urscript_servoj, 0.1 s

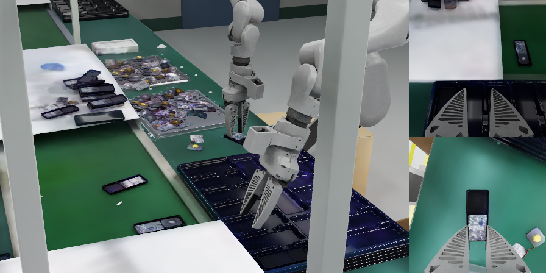R joints 36 -9 -127 -114 73 -55 13, 351 -21 26, 4 -5 -100, 94 35 2, 39. L joints 2 74 73 -63 -66 57 -22, 585 601 100, 42 0 -91, 0 -100 -1, 55. Camera 1126 1698 837, -33 -85 -40, -93 36 0
servoj([0.6201, -0.1644, -2.2225, -1.9979, 1.2732, -0.9546, 0.2229]) # right
rq_move(173) # right
servoj([0.0319, 1.2924, 1.2691, -1.1057, -1.1596, 0.9990, -0.3793]) # left
rq_move(139) # left

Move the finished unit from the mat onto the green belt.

rq_move(196) # right
servoj([0.0189, 1.3125, 1.2966, -1.0593, -1.0906, 0.9796, -0.4789]) # left
